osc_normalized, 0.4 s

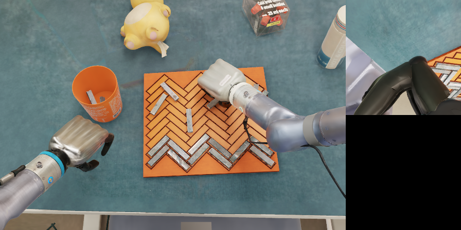R 455 -35 14, -19 17 -97, 67 75 0, 20, tips -30 98 105, -50 120 129, -52 80 88, -62 79 67, -76 79 55. L 265 219 87, -18 -29 -94, 86 -51 0, 17, tips 16 97 108, 39 118 131, 41 76 89, 54 80 72, 68 78 57. Camera -3 -3 862, 44 8 -90, 5 -100 -6

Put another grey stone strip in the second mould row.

[-0.002, -0.002, 0.001, 0.002, -0.004, -0.008, 1.00, 0.011, 0.008, -0.023, 0.004, -0.025, -0.008, 0.000, 0.000, 0.000, 0.000, 0.000, 0.000, 0.000, 0.000, 0.000, 0.000, 0.000, 0.000, 0.000, 0.000, 0.000, 0.58, 0.000, 0.000, 0.000, 0.000, 0.000, 0.000, 0.000, 0.000, 0.000, 0.000, 0.000, 0.000, 0.000, 0.000, 0.000]
